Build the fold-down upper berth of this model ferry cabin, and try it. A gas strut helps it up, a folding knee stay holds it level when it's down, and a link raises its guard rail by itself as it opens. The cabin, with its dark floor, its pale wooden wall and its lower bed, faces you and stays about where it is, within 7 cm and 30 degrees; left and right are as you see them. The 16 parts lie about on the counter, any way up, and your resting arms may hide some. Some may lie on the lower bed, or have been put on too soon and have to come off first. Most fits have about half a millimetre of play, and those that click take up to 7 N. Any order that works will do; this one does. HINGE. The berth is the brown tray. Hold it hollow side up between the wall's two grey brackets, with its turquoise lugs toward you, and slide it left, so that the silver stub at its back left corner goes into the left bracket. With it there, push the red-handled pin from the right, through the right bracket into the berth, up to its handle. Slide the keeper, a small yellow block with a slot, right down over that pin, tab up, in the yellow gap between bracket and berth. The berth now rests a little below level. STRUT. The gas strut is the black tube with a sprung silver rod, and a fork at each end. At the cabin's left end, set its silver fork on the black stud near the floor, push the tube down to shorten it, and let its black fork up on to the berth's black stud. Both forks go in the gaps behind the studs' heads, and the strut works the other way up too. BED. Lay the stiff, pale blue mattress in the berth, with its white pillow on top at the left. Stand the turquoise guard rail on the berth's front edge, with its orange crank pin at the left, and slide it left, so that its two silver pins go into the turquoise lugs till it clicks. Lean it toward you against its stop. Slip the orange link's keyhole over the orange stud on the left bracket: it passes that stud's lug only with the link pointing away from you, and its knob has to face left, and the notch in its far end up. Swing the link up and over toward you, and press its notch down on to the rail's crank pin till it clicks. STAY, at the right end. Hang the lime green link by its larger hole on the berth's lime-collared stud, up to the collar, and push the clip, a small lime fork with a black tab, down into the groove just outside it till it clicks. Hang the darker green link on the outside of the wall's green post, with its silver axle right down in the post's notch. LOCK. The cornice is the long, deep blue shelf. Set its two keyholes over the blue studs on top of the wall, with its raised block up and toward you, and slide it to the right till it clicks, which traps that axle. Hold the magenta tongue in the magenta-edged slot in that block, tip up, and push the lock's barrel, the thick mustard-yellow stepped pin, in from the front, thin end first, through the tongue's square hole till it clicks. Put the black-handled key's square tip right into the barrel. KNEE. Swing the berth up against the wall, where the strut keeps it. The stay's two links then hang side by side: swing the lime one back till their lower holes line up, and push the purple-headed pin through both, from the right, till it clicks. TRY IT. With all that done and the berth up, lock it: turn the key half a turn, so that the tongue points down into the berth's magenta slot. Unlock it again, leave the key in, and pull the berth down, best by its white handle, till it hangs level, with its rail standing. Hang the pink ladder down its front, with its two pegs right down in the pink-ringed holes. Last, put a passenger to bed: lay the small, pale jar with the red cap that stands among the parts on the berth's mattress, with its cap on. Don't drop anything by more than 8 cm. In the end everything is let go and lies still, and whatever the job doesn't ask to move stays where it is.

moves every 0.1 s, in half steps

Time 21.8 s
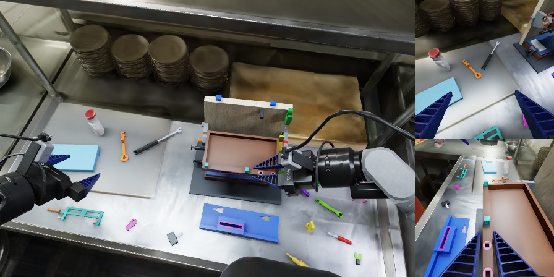C560 R527676326412545516512490599024e614636255 L419668329543558569586498448104e385631217

R504504501
R502504501
R502502499
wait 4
R524482498e509488494
R577438492499500498500e526462474
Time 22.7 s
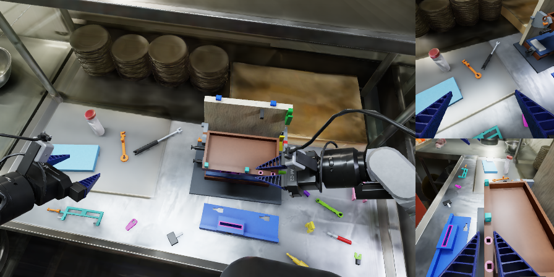C560 R531673325412546515512491599024e616635253 L419668329543558569586498448104e385631217

R612398487e537444459
R592404488e529452463
R542454493e514478482
R508490498
hold
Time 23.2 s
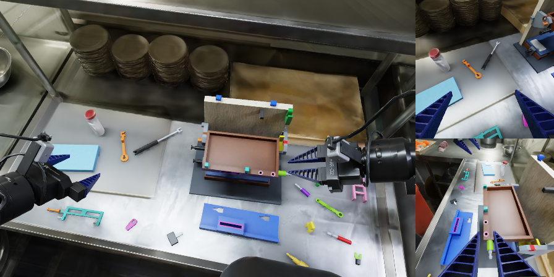C560 R545660323413546516513491599024e620627248 L419668329543558569586498448104e385631217

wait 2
R514514498499502496500e504498493
R549556489496510485500e517490471
R596608470490520472500e530480440
R632644442483526461500e534468418
R652654412478526458500e532456409
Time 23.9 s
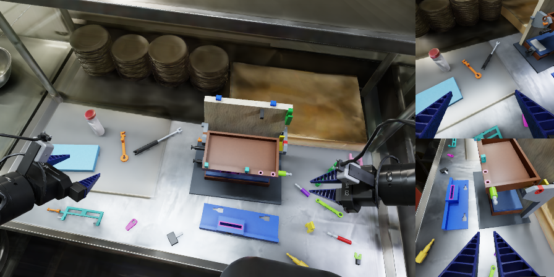C560 R568682315429566524526493596024e626622235 L419668329543558569586498448104e385631217

R651640385477524461500e523450409
R638618374478522464500e513448416
R604584387480516472500e503456435
R560548424487510483500e500472461
R521518470495504495500e500488485
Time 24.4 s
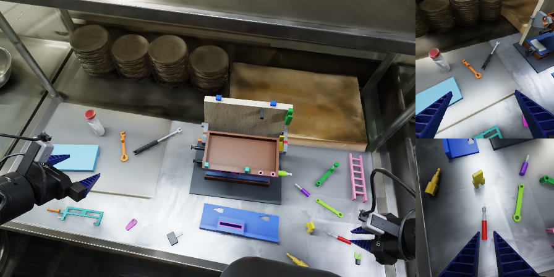C560 R595705291451584522540500592024e629612218 L419668329543558569586498448104e385631217

R502504491
hold
hold
hold
R499506502502500499509
R499512502500500500509
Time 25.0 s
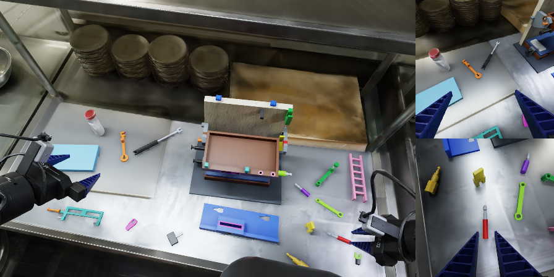C560 R595705291451584522540499592030e629611218 L419668329543558569586498448104e385631217

R496516499500500500505
R498516499
R496514499
R494512500498502501500
R496510499
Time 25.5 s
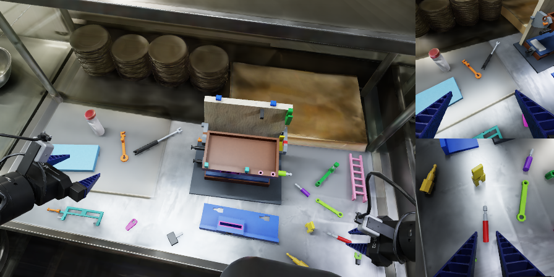C560 R594708291451584522541499591032e629613219 L419668329543558569586498448104e385631217

R498508499
R496508499
R498508499
R498508499
R498508501
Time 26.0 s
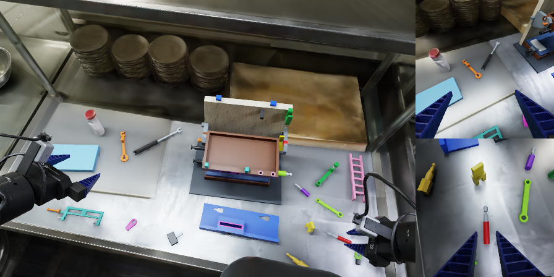C560 R593710291451584522541500591032e629614220 L419668329543558569586498448104e385631217

R498508501
R500508500
R500506500
R500506500
R500506500
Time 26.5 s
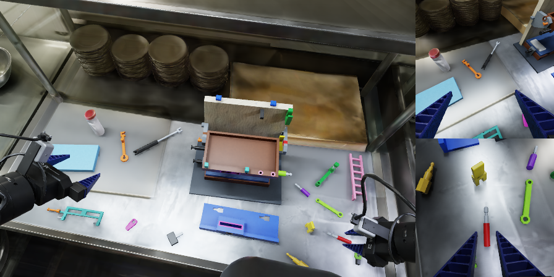C560 R593711291451584522541500591032e629615220 L419668329543558569586498448104e385631217

R500506500
R500506500
R501506502
R500506500
R500506500
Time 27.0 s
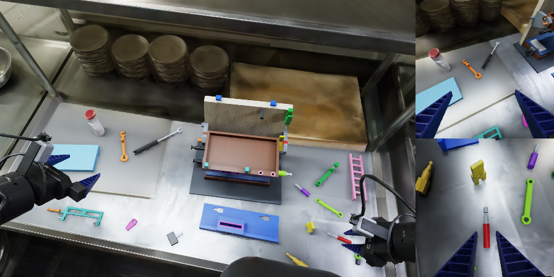C560 R593712291451584522541500591032e629615221 L419668329543558569586498448104e385631217

R500508500
R500506500
R502504499500500500468
R502502499500500500468
R500502500500500500482
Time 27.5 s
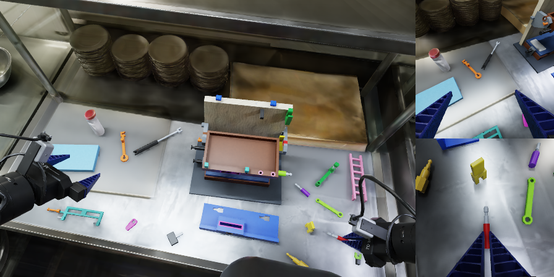C560 R593713291451584522540500591010e629615221 L419668329543558569586498448104e385631217

R500502500500500500491
R500502500500500500492
R500500500500500500492
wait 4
R492488515505496497492e499498502
R467454548518484491492e498490509
R435408582536470486492e496482516
R416378595547462481492e494476516
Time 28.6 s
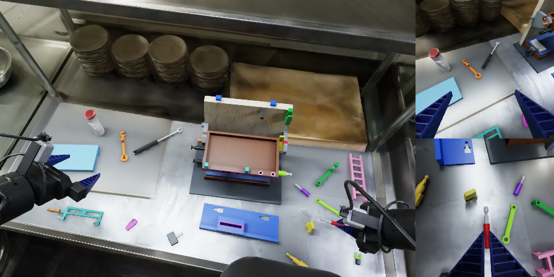C560 R585702302455584530527481594010e629614223 L419668329543558569586498448104e385631217

R418382580545466482492e493478514
R441414551532478489492e496484509
R472462520514490496492e499492502
R494490502
hold
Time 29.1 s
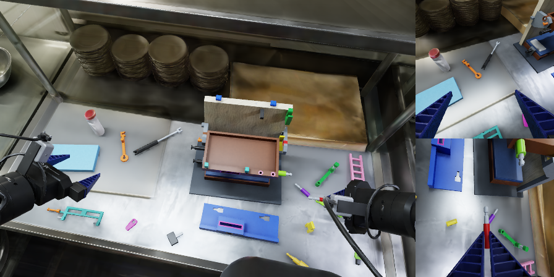C560 R576688312456581539513463592010e628611225 L419668329543558569586498448104e385631217

hold
hold
R496496516504498499492e500504508
R489488559518498497492e498518525
R479472609534498495492e495534545
R463454634545496498492e490542556
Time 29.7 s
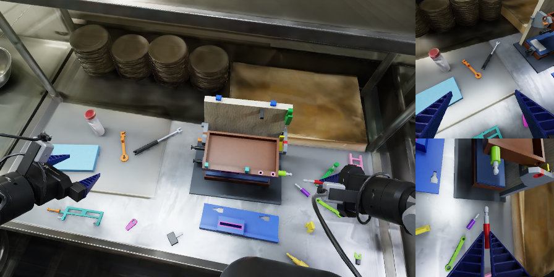C560 R573684327457574551510447584010e627615230 L419668329543558569586498448104e385631217

R452444631546496500492e486544557
R454446607538496502492e484538550
R465458569526496503492e488526532
R489482530511500501492e495510514
R498494507
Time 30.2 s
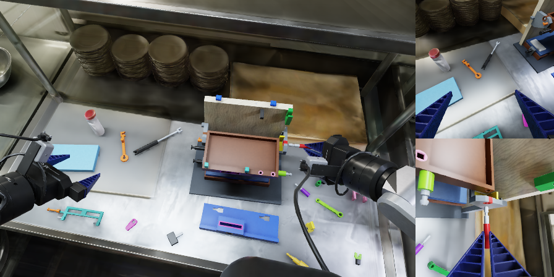C560 R565675346455560566508429570010e625622239 L419668329543558569586498448104e385631217

hold
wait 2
R498498501
R496498501501498502492
R494498502
R497498503
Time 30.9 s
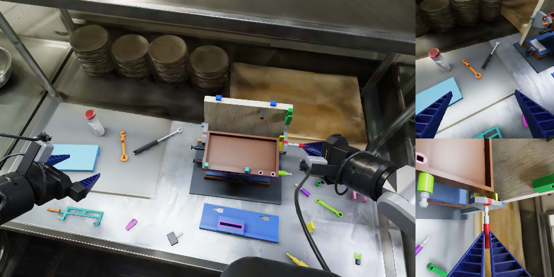C560 R564675346454559566508429570010e625622240 L419668329543558569586498448104e385631217

hold
hold
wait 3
R496500501
R496500501
R496500501
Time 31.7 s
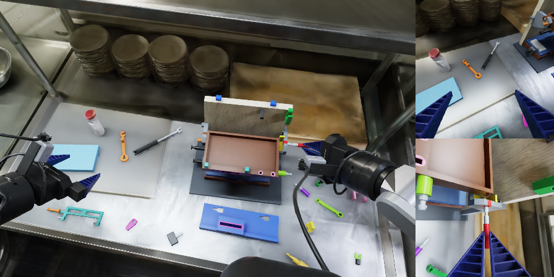C560 R563675346454559566508429570010e624622240 L419668329543558569586498448104e385631217

R496500501
R494500500
R494500500
R492500500
R492500500
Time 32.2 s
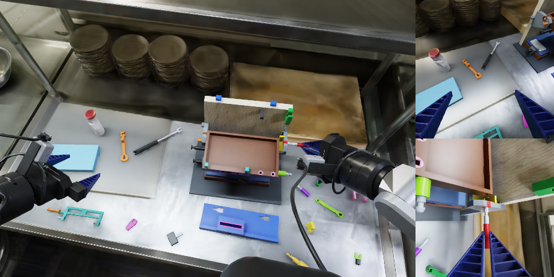C560 R563675346454560566508429570010e624623241 L419668329543558569586498448104e385631217

R492500500
R493500498
R493500498
R493500498
R496500499
R496500499
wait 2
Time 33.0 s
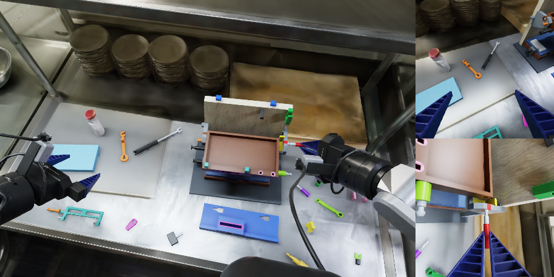C560 R562675346454559566508429570010e624623241 L419668329543558569586498448104e385631217

hold
R498500501
R496500499
R494500500
R492500500
R492500500
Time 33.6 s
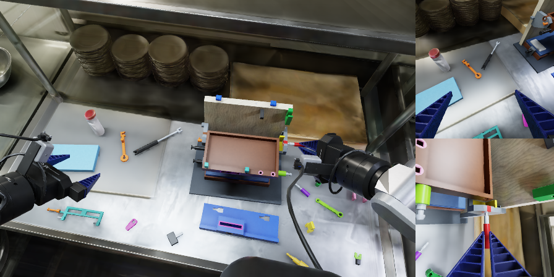C560 R561675346454559566508429570010e624623242 L419668329543558569586498448104e385631217

R492500500
R492500500
R490500501
R492500500
R492500500
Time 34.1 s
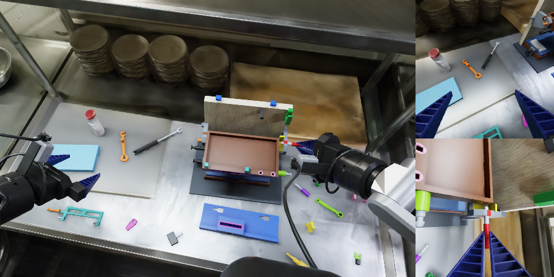C560 R559675347454559566508429570010e623623242 L419668329543558569586498448104e385631217

R494500502
R494500500
R496500501
R496500501
R496500501
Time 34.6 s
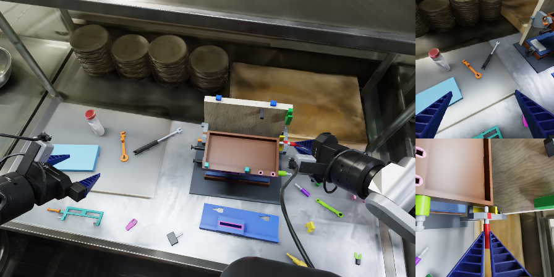C560 R558674347454559566508429570010e623624243 L419668329543558569586498448104e385631217

R494500502
R494500500
R496500499
R496500501
R494500502
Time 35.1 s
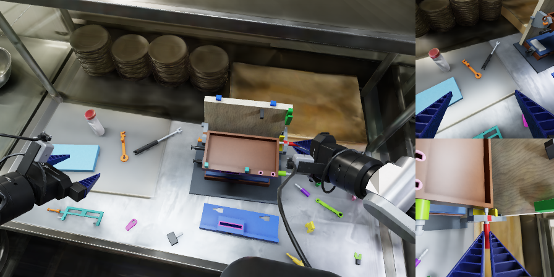C560 R557674347454559566508429570010e623624244 L419668329543558569586498448104e385631217

R494500500
R494500500
R494500502
hold
hold
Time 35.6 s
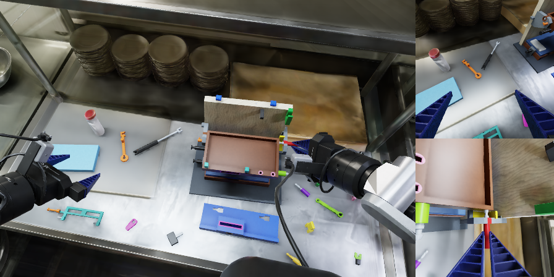C560 R556674347454560566508429570010e622624244 L419668329543558569586498448104e385631217

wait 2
R498500501501498502514
R498500501501498502509
R500500500500500500506
R504502501
hold
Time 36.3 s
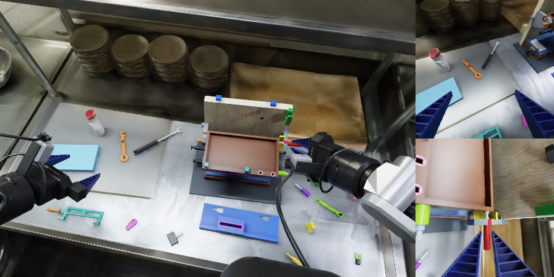C560 R555674347453559566508429570019e622624244 L419668329543558569586498448104e385631217

hold
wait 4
R503496497499498498500e501496498
R510488491500494492500e504484493
R520476482500490484500e507470486
R523466471500484477500e509460479
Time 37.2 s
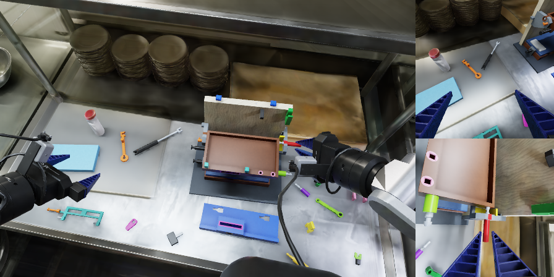C560 R558671344455564562497429570019e623620242 L419668329543558569586498448104e385631217

R522460459502478475500e509456473
R521458453502476475500e508454467
R516458450502474477500e508456467
R510462454501476481500e504464470
R509470463501482487500e503472474
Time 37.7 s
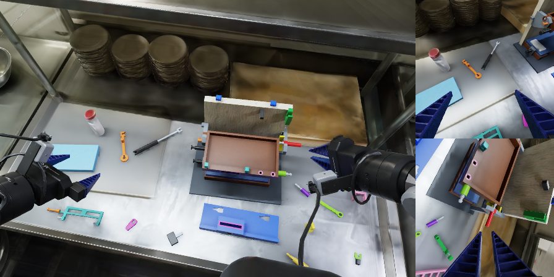C560 R562662332455572553469432566019e625610235 L419668329543558569586498448104e385631217

R504482476500488492500e502482483
R501494489e500494494
hold
hold
hold
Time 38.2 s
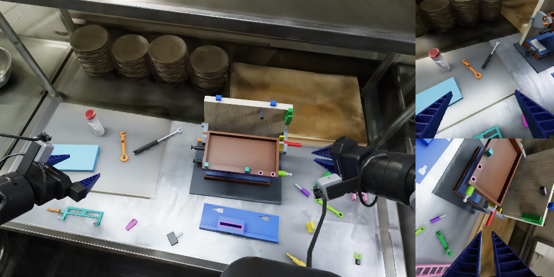C560 R563660330455573552464433565019e625608234 L419668329543558569586498448104e385631217

hold
R498508494501496496500e499500498
R500528484500486485500e500504500
R503554466501474471500e501506504
R503576449499462459500e500510506
R504590437498450453500e500512508
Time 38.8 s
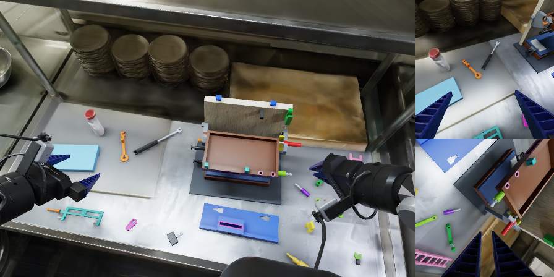C560 R564672323464583543435444552019e625610234 L419668329543558569586498448104e385631217

R508594430495442450500e499514511
R515590426494438448500e499516511
R515582426497434449500e500516508
R518572429496436453500e500514506
R517562433494442460500e500514506
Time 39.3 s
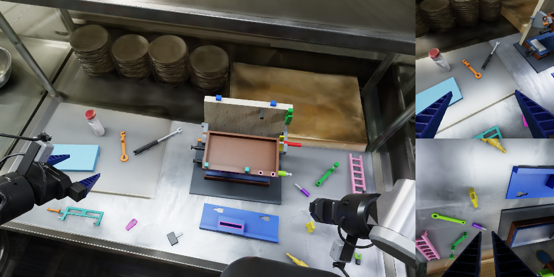C560 R569692305486596526401485503019e625613237 L419668329543558569586498448104e385631217

R515548446496450468500e500512506
R512534460496460476500e499510504
R506520476496478486500e499506504
R502508491498492494500e499502502
hold
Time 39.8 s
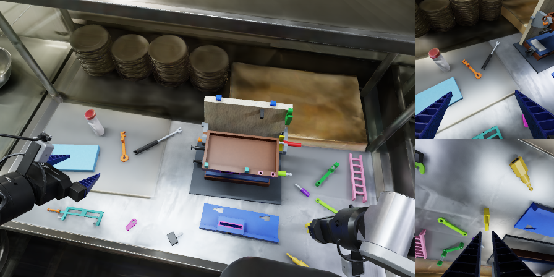C560 R571699298496598521402500480019e625615238 L419668329543558569586498448104e385631217

hold
hold
hold
R498506501500500500511
R499512502500500500511
R498516501500502500506
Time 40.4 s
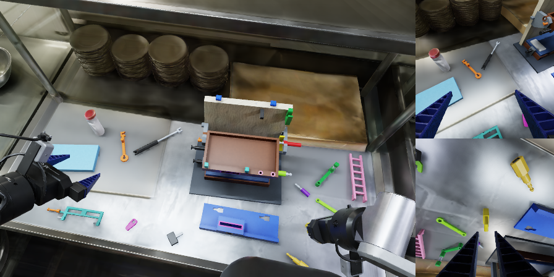C560 R570700298496598521402500479028e625616238 L419668329543558569586498448104e385631217

R501510502
R500510500
R501510502
R501512502
R501512504
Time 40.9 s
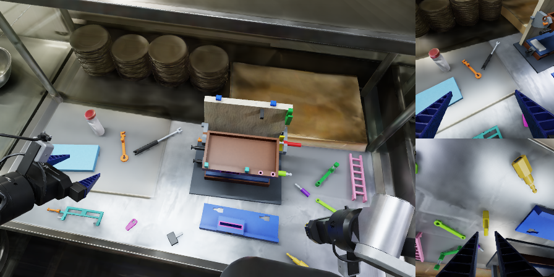C560 R570702298496598521402501480028e624617239 L419668329543558569586498448104e385631217

R501510502
R501508502
R501506502
R502508501
R502508501
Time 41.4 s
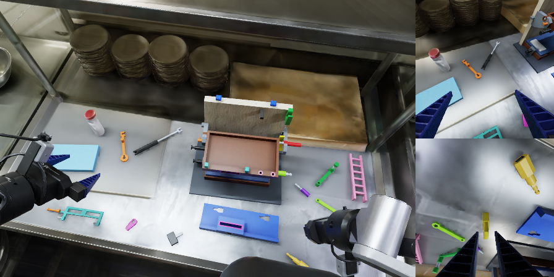C560 R570704299496598521402500480028e624618240 L419668329543558569586498448104e385631217

R502506501
R501506502
R501506502
R500506500
R502506501
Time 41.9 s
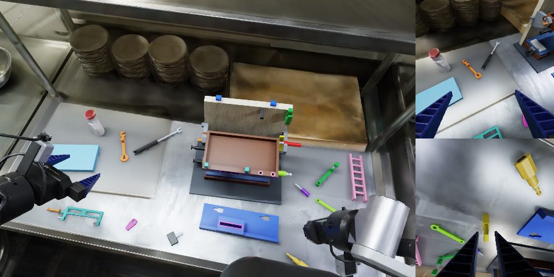C560 R570705299496598521402500480028e624619240 L419668329543558569586498448104e385631217

R501506502
R501504502
R502504501
R502506501
R502508501
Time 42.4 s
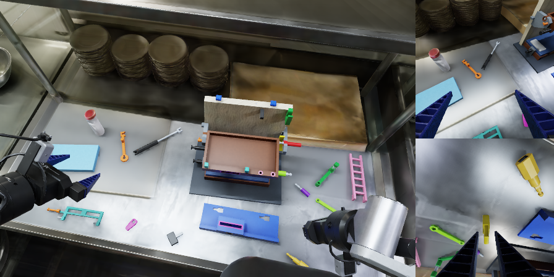C560 R570706299496598521402500480028e624619240 L419668329543558569586498448104e385631217

R501506502
R501504502
R502502501501502502472
R502502499501502502472
R504502499500502500485
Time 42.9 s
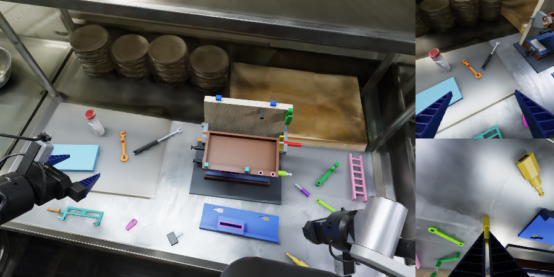C560 R570707299495598522402500480007e624620240 L419668329543558569586498448104e385631217

R502502499500500500494
R500502500500500500494
R500500500500500500494
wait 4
R503496505499502498494e499498504
R508482521499506498494e493490512
R515458540499512496494e488476524
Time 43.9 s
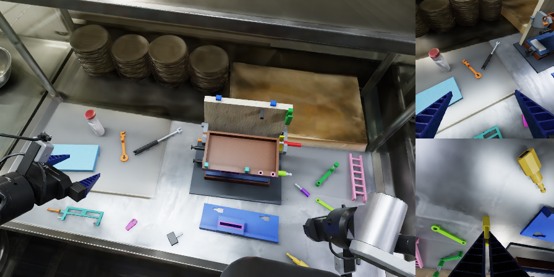C560 R571705301497598520401501483007e623618242 L419668329543558569586498448104e385631217

R518432559500516494494e480462532
R514408569502520493494e474450536
R506388569503522495494e468440535
R496372561503522497494e465432530
R487362551504520499494e461428523
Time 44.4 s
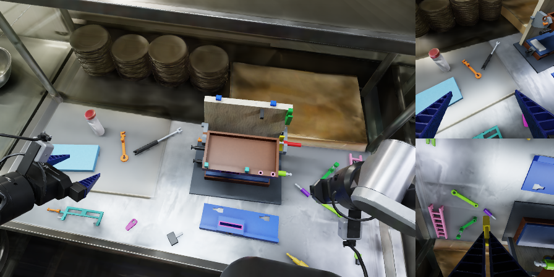C560 R573679315505598519400504501007e616605250 L419668329543558569586498448104e385631217

R477358537505518503494e460428515
R473366524505516505494e462432506
R471382514503512505494e465440501
R474408505503508503494e471454499
R484442502e483472498
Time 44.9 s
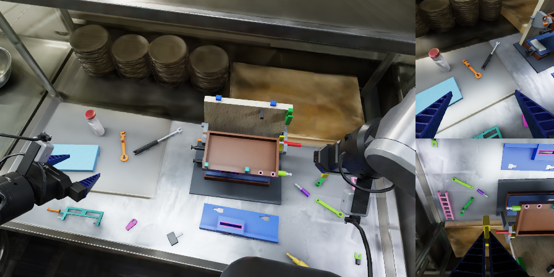C560 R566651318503598521401501512007e608590252 L419668329543558569586498448104e385631217

R494476502e493488498
R498494501
hold
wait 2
R494500508e495500505
R485504529e483504523
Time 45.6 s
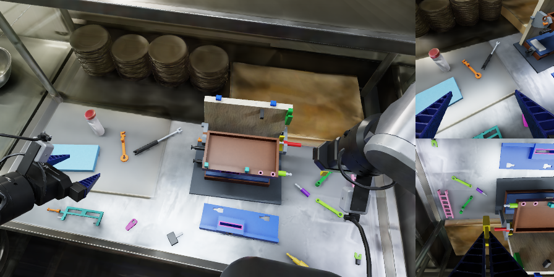C560 R565650320503598521401501512007e605589253 L419668329543558569586498448104e385631217

R474512557501500502494e466508542
R464522576e451514557
R459532586e438520564
R454538585e432526564
R457542578e431528558
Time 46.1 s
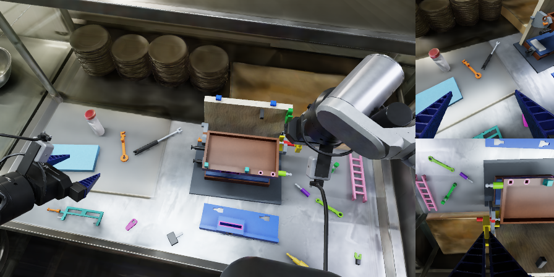C560 R554657339503598521401500511007e592594267 L419668329543558569586498448104e385631217

R464540568e436528546
R474534550e449524534
R485522531e468516521
R497508513e486508508
R501500504
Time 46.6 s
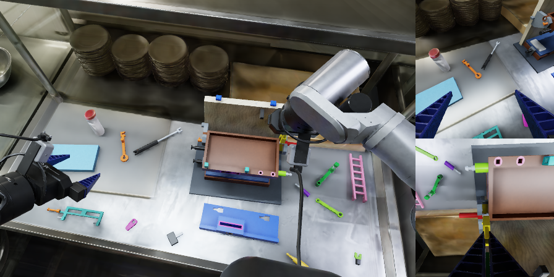C560 R549663348503598521401500512007e582598274 L419668329543558569586498448104e385631217

hold
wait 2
R502502501499502498494
R502504501
hold
hold
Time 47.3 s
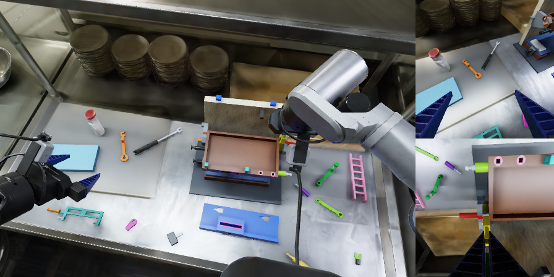C560 R549664348503598521401501513007e582598274 L419668329543558569586498448104e385631217

hold
hold
hold
R499500498
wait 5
R500504500
R500506500
R500504500
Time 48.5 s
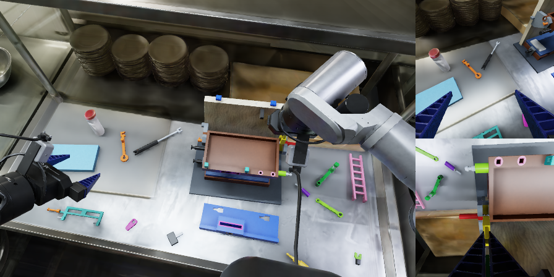C560 R549664348504598521401501513007e582598274 L419668329543558569586498448104e385631217

R500504500
R500504500
R500506500e495490497
R500504500e493488498
R502502499
